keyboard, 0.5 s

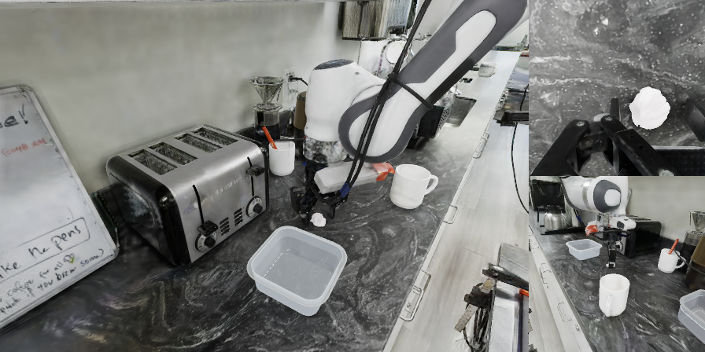R 116 432 516, 0 100 -1, -94 0 -34, 64. Camera 447, -1 52 86, 100 3 0

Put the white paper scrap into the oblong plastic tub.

> f8 s1
